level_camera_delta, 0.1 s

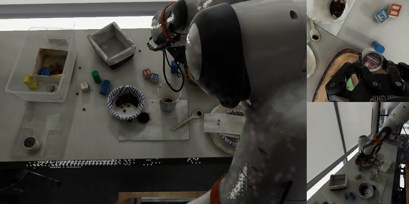R 110 759 576, 1 100 0, -52 1 85, 48. Camera 870, -1 89 46, 100 1 0

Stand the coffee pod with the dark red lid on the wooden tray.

R542489510499520500460
